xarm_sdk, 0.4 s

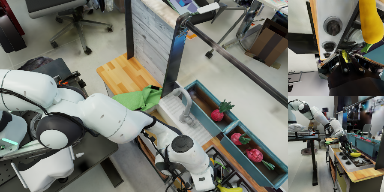R 609 -620 55, 29 -54 -79, 94 32 13, 14. Camera 306 -534 970, 27 42 -87, 84 -55 -1
arm.set_servo_cartesian([609.2, -620.4, 55.5, 171.0, 36.8, 103.2])
arm.set_gripper_position(143)

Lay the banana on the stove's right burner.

arm.set_servo_cartesian([611.1, -617.8, 53.4, 170.8, 37.1, 103.1])
arm.set_gripper_position(0)
